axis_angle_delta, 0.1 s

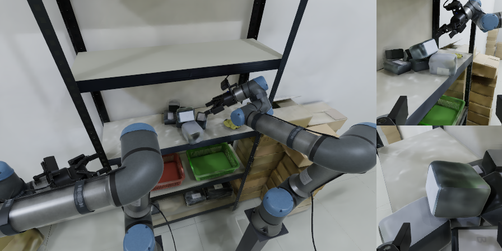R 464 -110 139, 27 80 -53, 91 -40 -13, 87. L 237 392 143, 41 -91 -7, -91 -41 5, 88. Camera -303 205 729, 73 -21 -65, -27 -96 1

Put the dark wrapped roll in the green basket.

right position: 4.2 1.7 1.4; rotation: 0.28 0.73 0.62 12.2; gripper: 8.8
left position: -3.8 6.0 0.4; rotation: -0.74 -0.66 -0.12 4.1
